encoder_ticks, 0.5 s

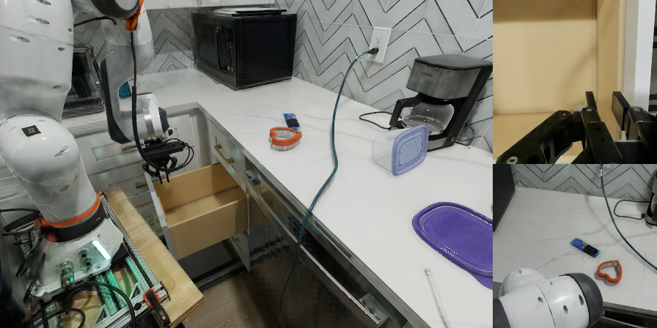R joints 6 24 22 -150 -46 163 -3, 300 216 -203, -5 -10 -99, -96 28 2, 23. Camera 29 -605 418, 54 62 -57, 74 -67 -2
2113,2316,2303,340,1525,3899,2016,23

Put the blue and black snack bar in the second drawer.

1913,2002,2492,272,2004,3750,1587,88
